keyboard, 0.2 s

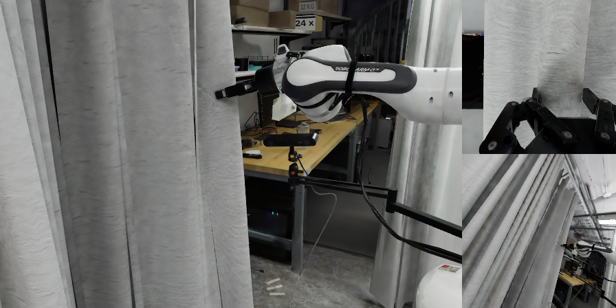R -19 122 1021, -85 29 44, -45 2 -89, 73. Camera 734, 0 28 96, 100 0 0

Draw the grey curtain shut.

> d18 w51 x40
